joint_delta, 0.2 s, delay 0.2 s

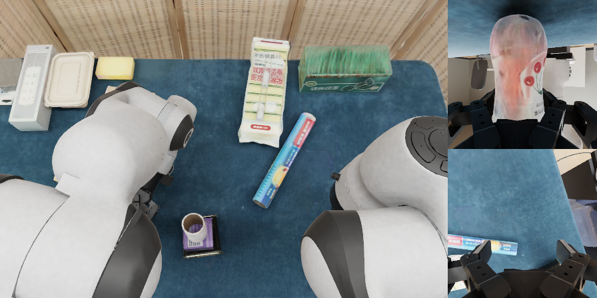R joints 10 -37 -7 -158 -5 121 74, 333 -235 264, -1 1 -100, -93 38 1, 85. L joints -28 43 13 -106 7 74 -33, 329 209 97, -86 45 -24, -46 -89 -1, 51. Camera 222 -34 865, 37 0 -93, 1 -100 1

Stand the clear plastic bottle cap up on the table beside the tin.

R500500500500500500500501 L501502497503500497505461
